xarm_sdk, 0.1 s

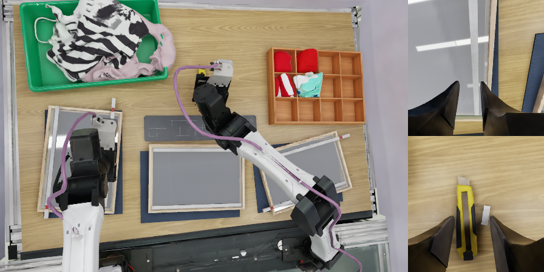R 518 33 34, 83 -3 -55, -3 -100 1, 48. L 278 327 59, 30 -2 -95, -8 -100 -1, 26. Camera 304 199 864, 7 -18 -98, -2 -98 18
right.set_servo_cartesian([517.9, 33.5, 34.4, 179.0, -56.3, -1.0])
right.set_gripper_position(429)
left.set_servo_cartesian([277.8, 327.2, 58.9, -179.7, -17.3, -5.0])
left.set_gripper_position(236)

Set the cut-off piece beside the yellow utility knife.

right.set_servo_cartesian([518.9, 44.0, 47.0, 180.2, -58.2, -1.6])
left.set_gripper_position(245)
